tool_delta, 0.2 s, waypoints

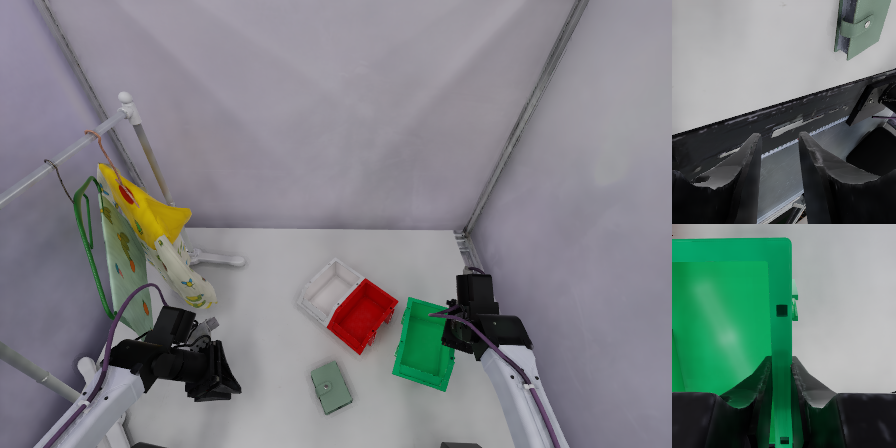R 292 715 307, 16 87 47, 95 0 -32, 10. L -209 764 209, 54 83 15, 79 -56 24, 25. Camera 893, 2 73 68, 100 -3 0

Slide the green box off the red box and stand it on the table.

R479526518515498473490 L500500500500500500499
